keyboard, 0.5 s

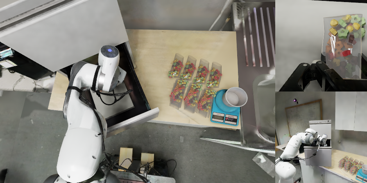R -281 830 257, -33 94 -11, -39 -3 92, 61. Camera 952, -11 96 25, 99 11 0

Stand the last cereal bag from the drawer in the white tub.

> r13 s2
